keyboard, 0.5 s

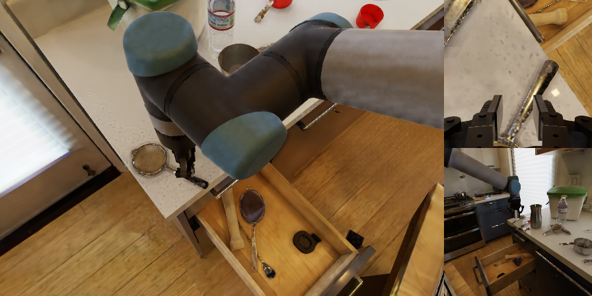R -64 500 230, 0 100 -1, 6 -1 -100, 27. Camera 552, 0 89 46, 100 0 0

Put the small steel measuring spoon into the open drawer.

> d48 f1 s4 q25 x1
